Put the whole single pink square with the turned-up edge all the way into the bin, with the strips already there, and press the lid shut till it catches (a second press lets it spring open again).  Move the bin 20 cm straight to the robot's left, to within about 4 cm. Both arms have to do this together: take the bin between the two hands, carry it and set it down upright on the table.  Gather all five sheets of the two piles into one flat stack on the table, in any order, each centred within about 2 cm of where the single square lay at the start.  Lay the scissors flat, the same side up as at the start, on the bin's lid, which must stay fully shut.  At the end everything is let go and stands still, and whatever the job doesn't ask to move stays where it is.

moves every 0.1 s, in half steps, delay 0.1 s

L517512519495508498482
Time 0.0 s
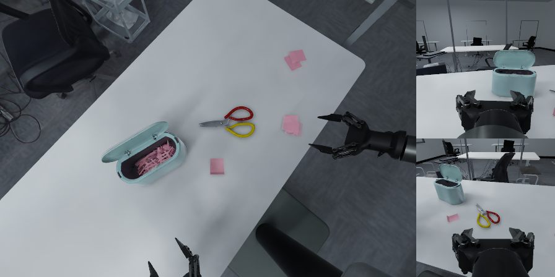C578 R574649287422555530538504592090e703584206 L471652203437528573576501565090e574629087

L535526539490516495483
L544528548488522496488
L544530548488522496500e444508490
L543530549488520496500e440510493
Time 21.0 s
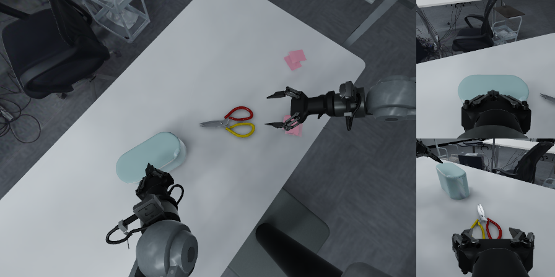C578 R541663306423563508508498600090e677564283 L458651259461571558584501555000e464553145

R356528466500482500500e350498593
R355524456501482502500e348504575
R356524440499482504500e349510558
R362522432498484505500e354514543
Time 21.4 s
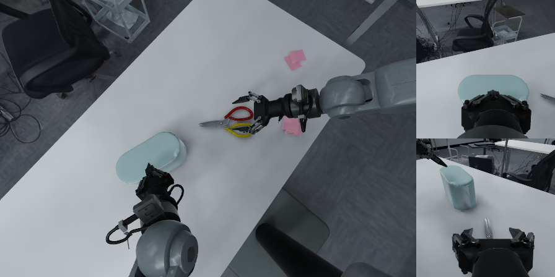C578 R511668300421561499497498600090e647564301 L458651259461571558584501555000e464553145

R370520425497486503500e361518528
R381516421495488504500e374520517
R394512421496490506500e388520508
R411512427498492505500e404518500
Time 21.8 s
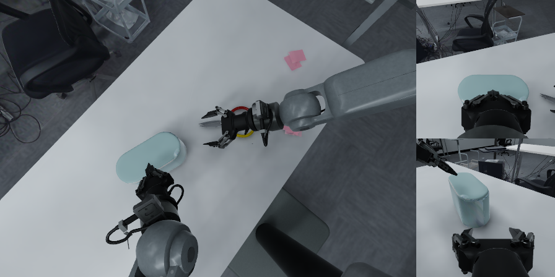C578 R490671288420559492491501600090e625567305 L458651259461571558584501555000e464553145

R429508436497492503500e423516498
R449506450496494501500e444512497
R469502471e467508497
R486500486e485504499
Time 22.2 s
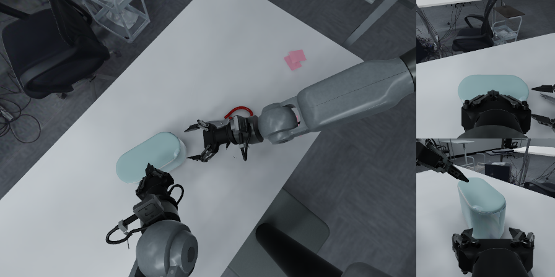C578 R478672277419558487487503599090e611570305 L458651259461571558584501555000e464553145

R494500496
hold
hold
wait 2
R497500499501500502485 L478506485504516501540
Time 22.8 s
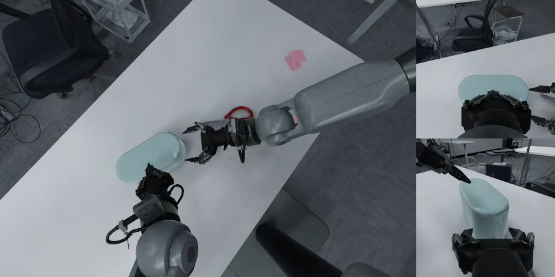C578 R477673276419557487486503599090e610570305 L458651259461571558584501555000e463553143

R497500497501500502485 L457510468506530500540
R497500497500500500489 L433516447504530501540
R495498498 L438510456507532502540
R493498498 L438512456510532503539e505516435
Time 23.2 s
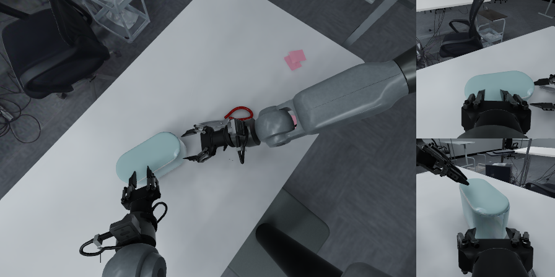C578 R477673276419557487487503599076e609570305 L449653253478568570595499531052e463554132

R493500498 L435514453508532504527e504522446
R495500498 L440520457507532502512
R495500498 L443522465509532501500
R495500498 L456542471507532502500
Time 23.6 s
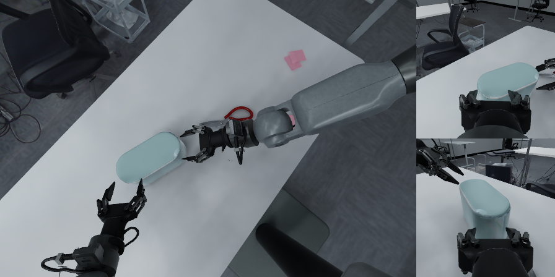C578 R475672275419557488487503599076e608570305 L439655246497562578600498505080e464557125

R495500498 L465554478507532502500
R495500498 L483564493507534502500
R495500498 L489570498508534504500
R495500498 L505554515503522503500e501556544
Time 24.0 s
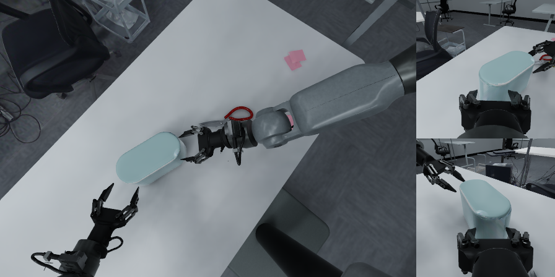C578 R475672275419557488487503599076e608570304 L435665244514558580599499483080e463564130

R495500498 L515534531501510502500e503540533
L520508531502506499500
R494500496 L514502516
R489502493 L507500508
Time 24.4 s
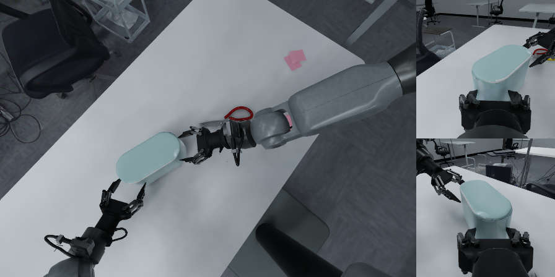C578 R474672275419557488487502599076e607571304 L438672248520557580597500475080e463571137

R486500490 L512500511
R485500488 L517498513
R490490489 L517490511
R492482488 L518482509
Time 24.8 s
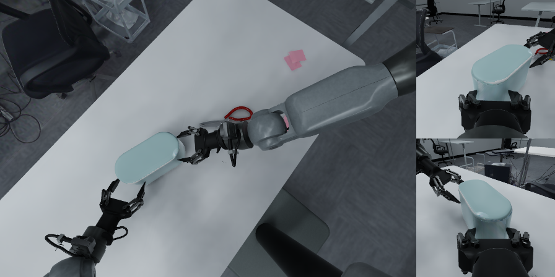C578 R472673275419558489488502599076e605571304 L437672249518558579597501477081e463570137

R494458489 L518460509
R492436490 L517442507
R489446493 L516456509
R489470493 L516480509e501500491
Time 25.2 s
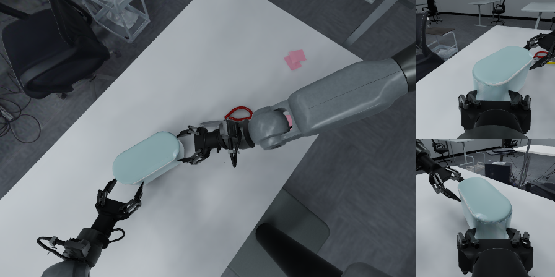C578 R472667274420559489488502599076e607568305 L437665249518558579597501477081e463567135

R495488491 L520496508e501508496
R494490489 L518496509
R495490493 L520496508
R495492493 L520496508
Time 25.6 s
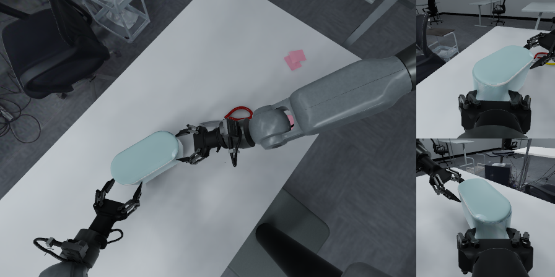C578 R472666274419558489488502599076e606567305 L437664249518558579597502477081e463567133

R494492494 L520496508
R494492496 L517496507
R496492495 L517496507
R495494493 L518496509
R495494493 L518496509
R495494493 L517496507
R495494493 L517496507
R495494493 L518496509
R495494493 L518496509
R479494476 L500496489
R463494456 L485496469
R451494439 L472498457
R451496439 L471502455
R451498439 L472502457
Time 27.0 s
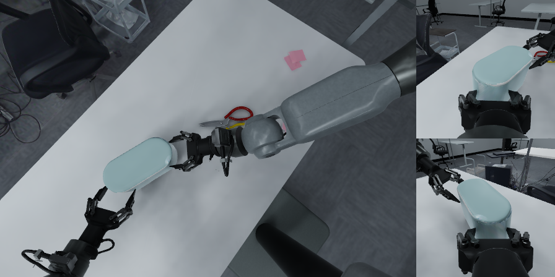C578 R466666268419558489488502599076e601569303 L432663242518558580597501477082e463567130

R452496441 L472502457e503516478
R452496441 L472502457e503518478
R452496441 L471500459
R452496441 L471498459
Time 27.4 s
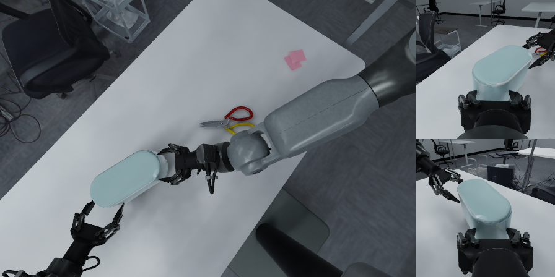C578 R458666258419558489488502599076e591571300 L423664232518558579597501477082e464569126

R452496441 L471498459
R452494441 L471500459
R452496441 L471500459
R452496441 L471500459
